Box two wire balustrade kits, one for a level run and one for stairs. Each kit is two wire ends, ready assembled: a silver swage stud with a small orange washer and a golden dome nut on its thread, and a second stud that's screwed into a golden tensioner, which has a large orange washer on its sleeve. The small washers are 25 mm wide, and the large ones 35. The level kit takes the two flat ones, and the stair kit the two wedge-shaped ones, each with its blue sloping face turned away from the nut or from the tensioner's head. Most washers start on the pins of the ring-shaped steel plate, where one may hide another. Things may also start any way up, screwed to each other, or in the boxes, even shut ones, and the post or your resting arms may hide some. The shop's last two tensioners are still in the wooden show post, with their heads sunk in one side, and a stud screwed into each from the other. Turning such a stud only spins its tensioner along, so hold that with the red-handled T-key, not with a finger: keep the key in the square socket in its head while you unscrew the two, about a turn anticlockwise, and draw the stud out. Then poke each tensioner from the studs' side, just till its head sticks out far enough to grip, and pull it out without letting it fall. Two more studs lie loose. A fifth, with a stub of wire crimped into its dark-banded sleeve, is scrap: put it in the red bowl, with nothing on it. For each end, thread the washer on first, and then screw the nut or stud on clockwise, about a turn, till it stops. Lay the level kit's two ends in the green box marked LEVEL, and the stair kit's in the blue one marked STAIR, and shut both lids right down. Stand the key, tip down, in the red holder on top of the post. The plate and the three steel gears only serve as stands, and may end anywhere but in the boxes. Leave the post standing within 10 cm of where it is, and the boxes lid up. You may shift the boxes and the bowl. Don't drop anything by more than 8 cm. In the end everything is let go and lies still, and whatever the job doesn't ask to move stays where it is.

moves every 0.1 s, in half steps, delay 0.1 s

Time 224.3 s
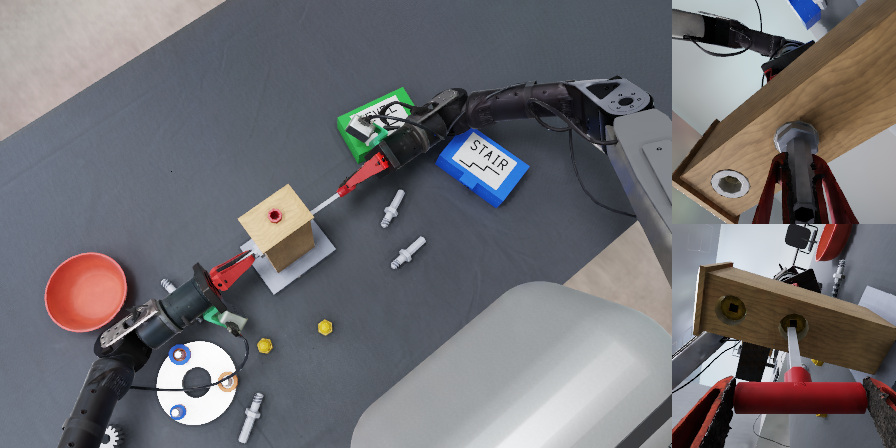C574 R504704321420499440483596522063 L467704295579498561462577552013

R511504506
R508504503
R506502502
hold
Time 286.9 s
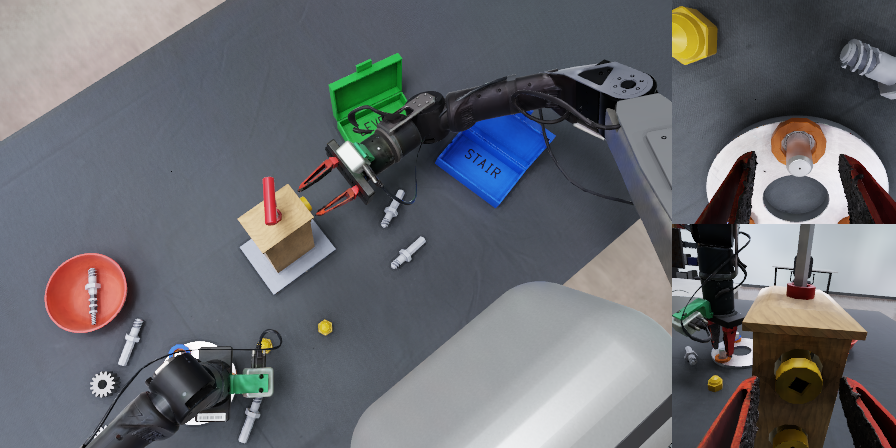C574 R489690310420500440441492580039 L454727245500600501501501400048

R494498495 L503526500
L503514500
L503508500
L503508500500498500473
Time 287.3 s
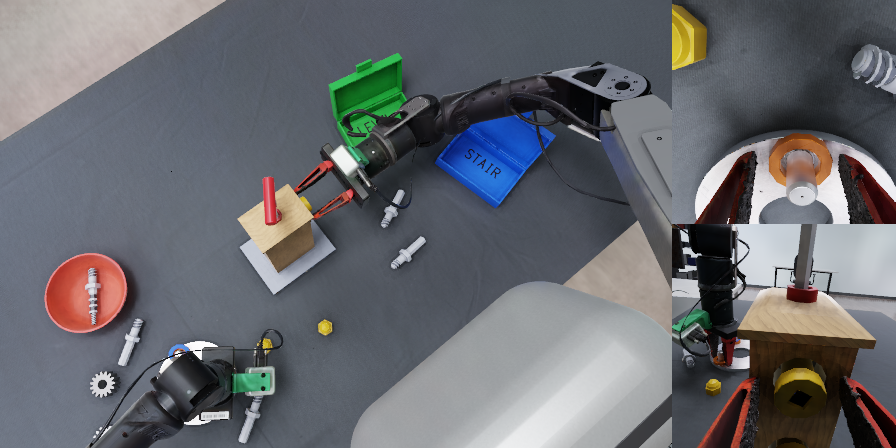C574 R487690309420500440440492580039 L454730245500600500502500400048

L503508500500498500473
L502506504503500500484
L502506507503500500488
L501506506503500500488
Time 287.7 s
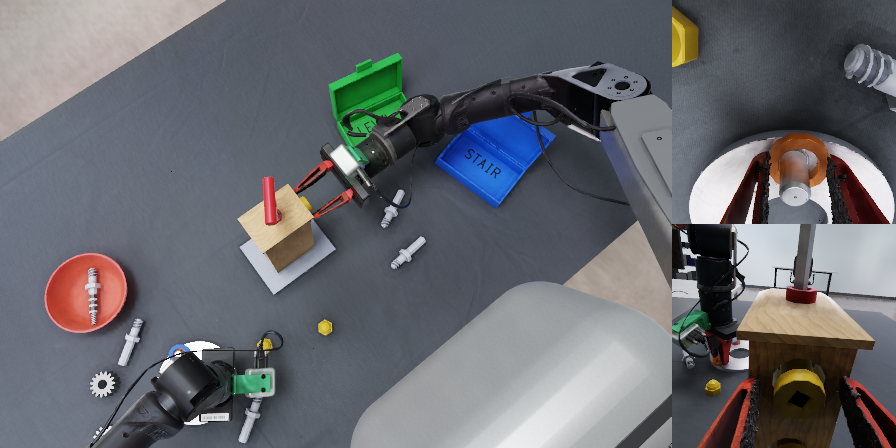C574 R487689309420500440441492580039 L454731244500600499502499400033

L502506504503500500488
L500486503
L500464503
L499448502
L495440504
L494458501
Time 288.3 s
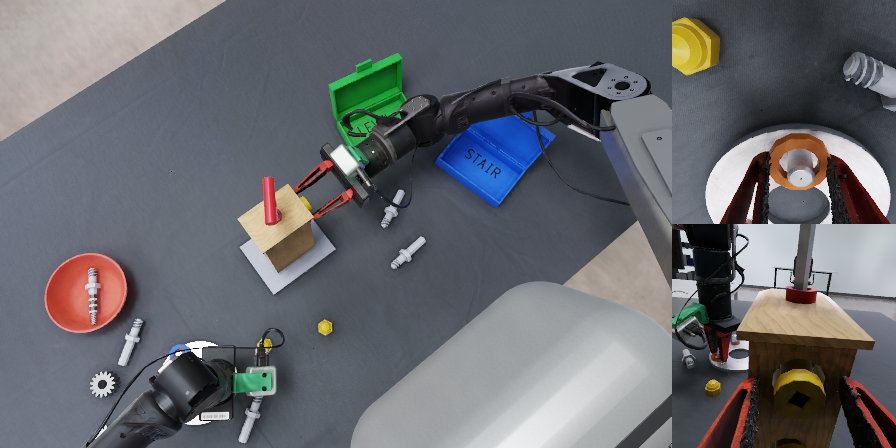C574 R487689309420500440441492580039 L455726246501600501502501400033

L494478501
L494490498
L495492496
L494490498
L494490498
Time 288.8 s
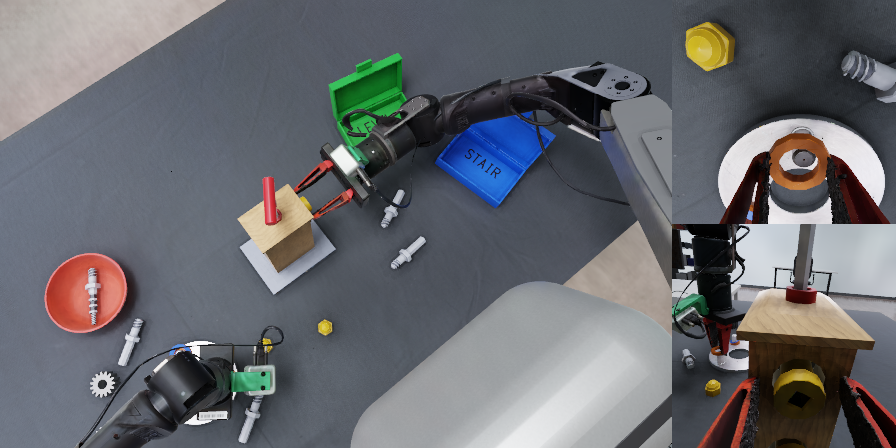C574 R487689309420500440441492580039 L455723246501600502501502400033

L494492498
L497496498
hold
hold
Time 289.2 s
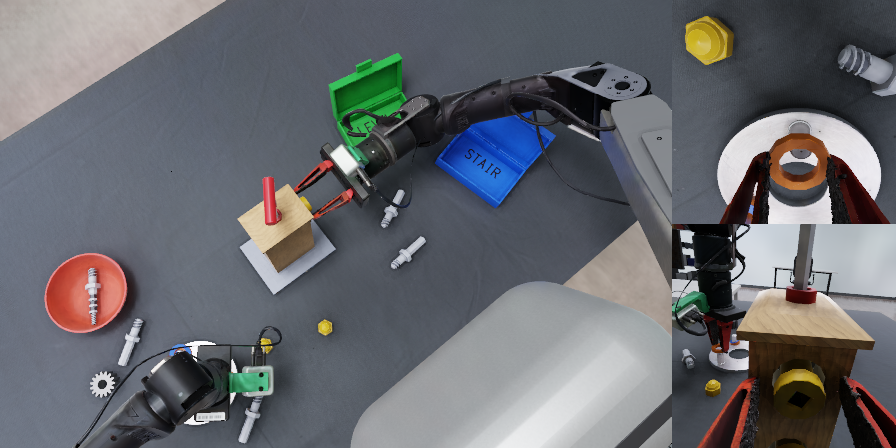C574 R487689309420500440441492580039 L455722246501600501502501400033

hold
R500500500500500500468
R500500500500500500468
R500500500500500500481
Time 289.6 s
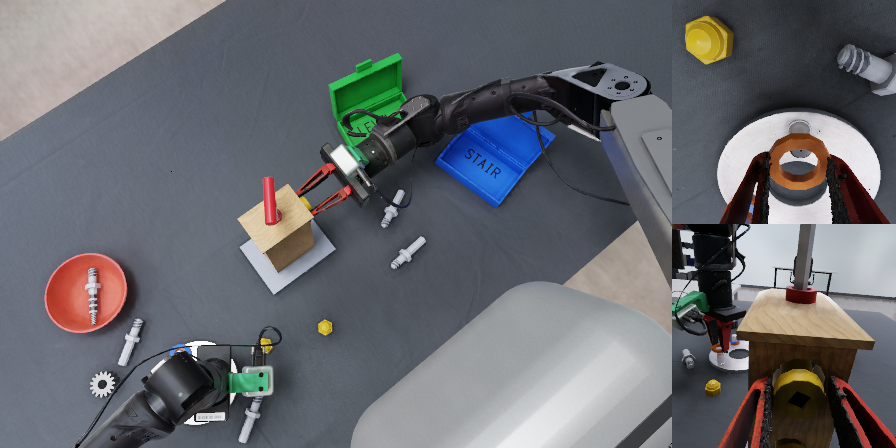C574 R487689309420500440441492580026 L455722246501600501502501400033

R500500500500500500484
R500500500500500500484
R500500500500500500484
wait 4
R511504509
R521506516
R535504524
R547502531
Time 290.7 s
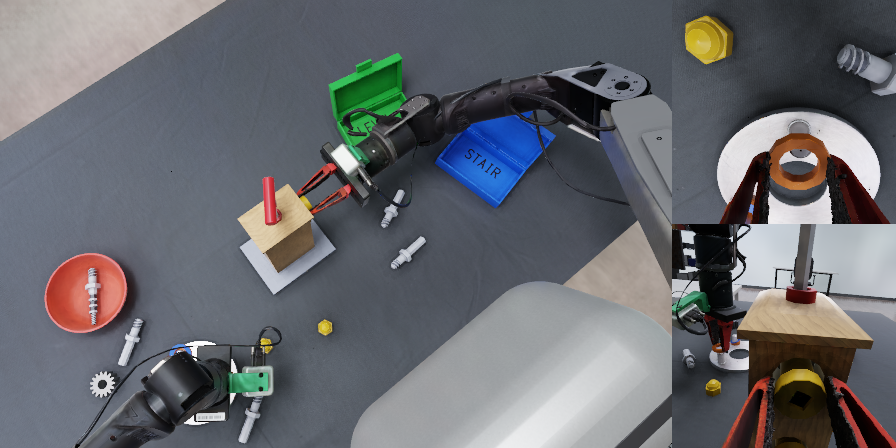C574 R488689310420500440440491580025 L455722246501600501502501400033

R553502536
R552502537
R532504527
R516504515
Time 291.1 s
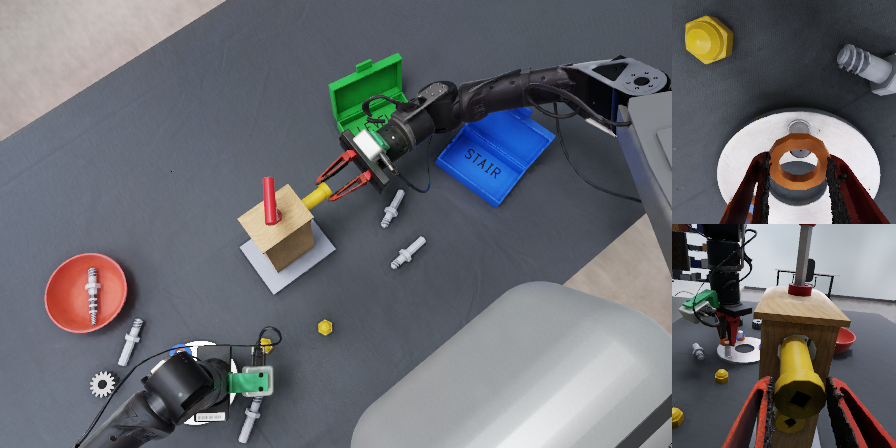C574 R496689315420499440440491579025 L455722246501600501502501400033

R506504505
R504504501
R503504500
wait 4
R526506489490500493490 L506486505489482494490
R551512476480498487490 L512474507481464488490
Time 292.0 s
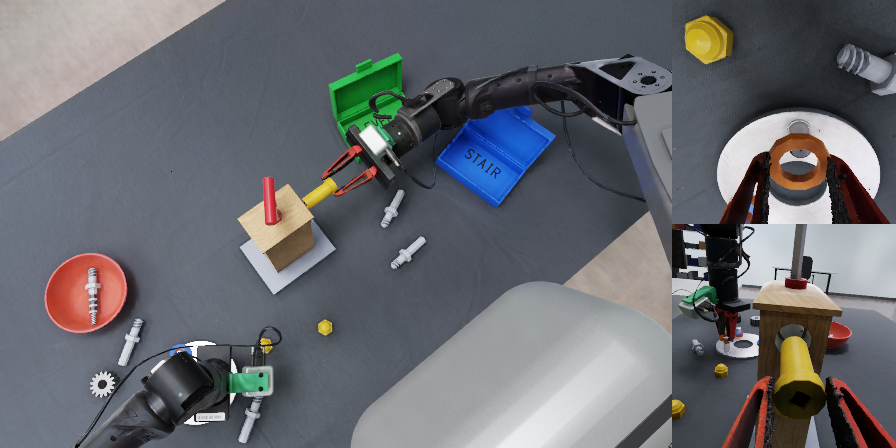C574 R498689316420500440440493580025 L455722245502600499504499400033

R560520458472498484490 L517466521471444482490
R557528448472500481490 L529466522461430475490
R536528430469498481490 L529468528458426473490
R519526419467496480490 L531470526458424473490
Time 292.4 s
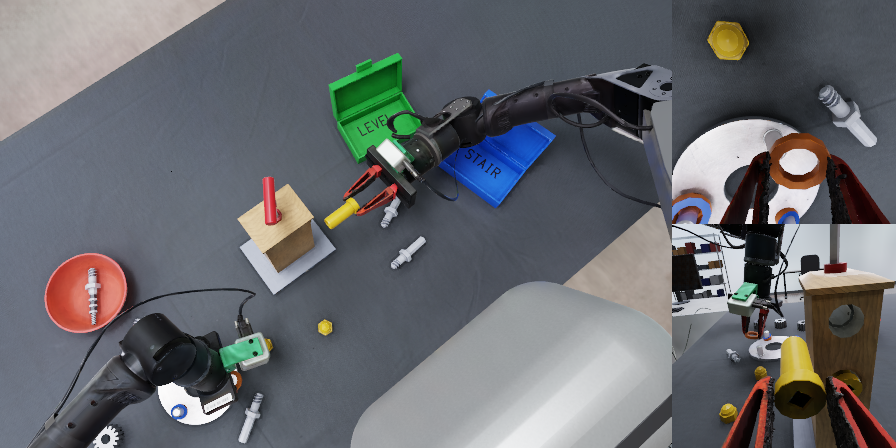C574 R507693308421497439439513578025 L459716246521596480543472414033

R494524402463496476490 L530474523457422474490
R478522387458496476490 L533476520455422473490
R460518371451494475490 L531476522456422472490
R451518364448492473490 L528478519456420472490
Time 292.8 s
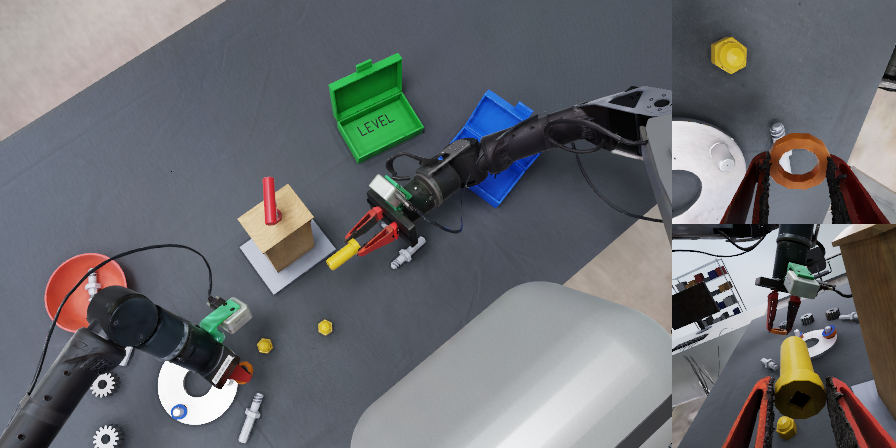C574 R506697291421495439443542571025 L465709249552580471571440462033

R452514375454492477490 L528480516456420472490
R458510390462492481490 L529482515455420473490
R476504433477496490490 L526482512455420473490
R490498467491498498490 L530480510456422472490
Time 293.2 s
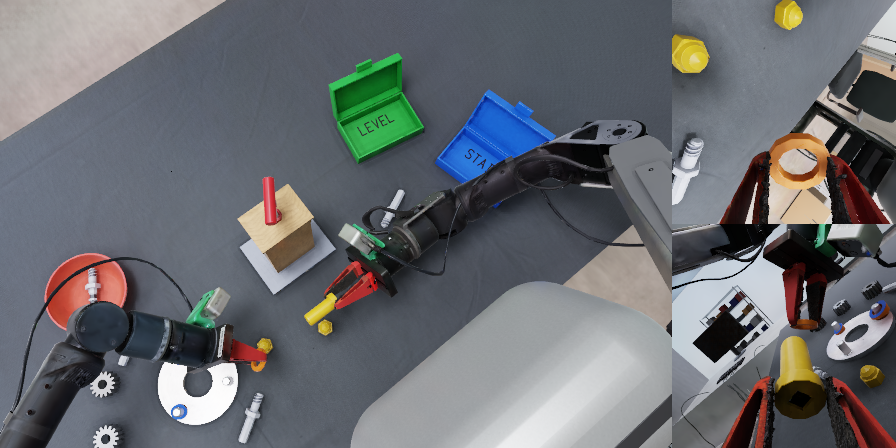C574 R498700271422490438450568553025 L472703254579560487562425524033

R497498488 L530482508456422472490
L528482509456420472490
L527488508459428474490
L526492505463436476490
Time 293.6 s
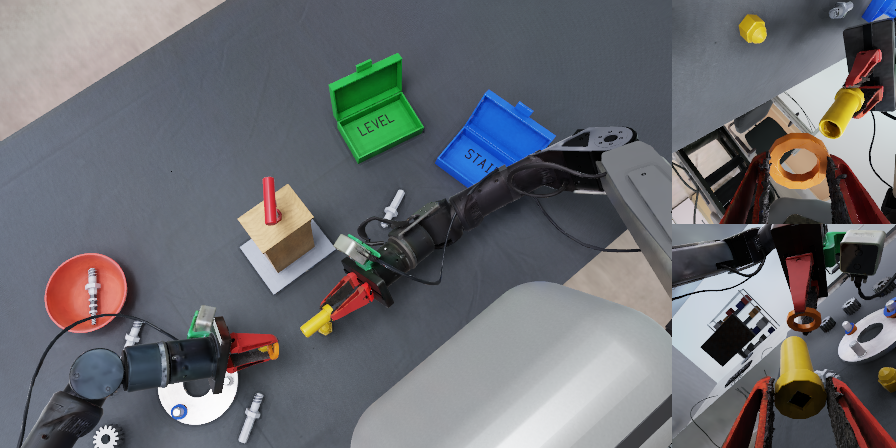C574 R497700268422489438449570551025 L478699257587545519519432571033

L526500502480464487490
L526506499495490496490
L513508503
L508506503
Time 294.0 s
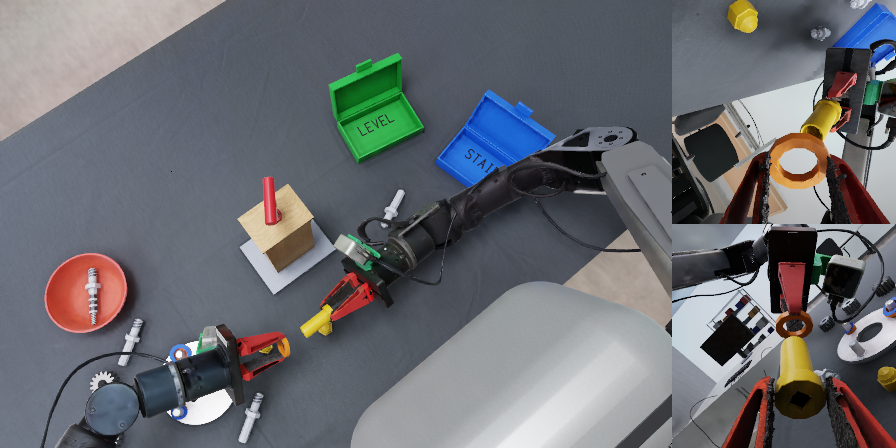C574 R497700268422489438449570551025 L482698258585541533497441581033

L506504502
L504504501
L503504500
L503504500
hold
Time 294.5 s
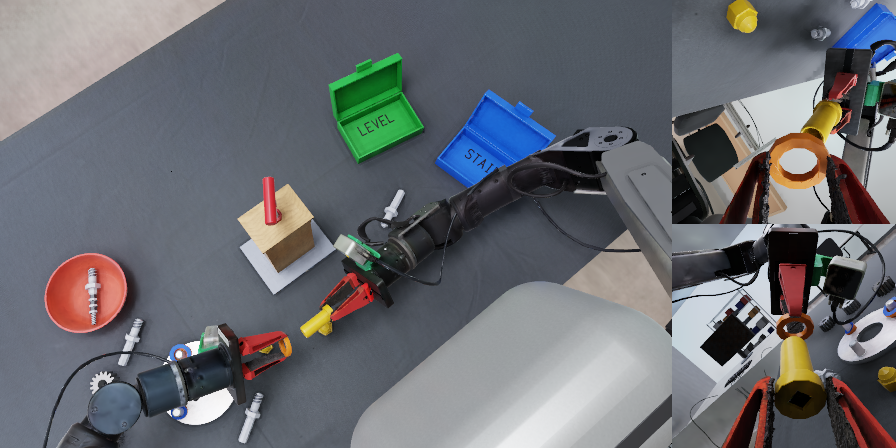C574 R497700268422489438450570551025 L482698258585541533497441581033

hold
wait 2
L508500506
L513500513503500500490
L519498515
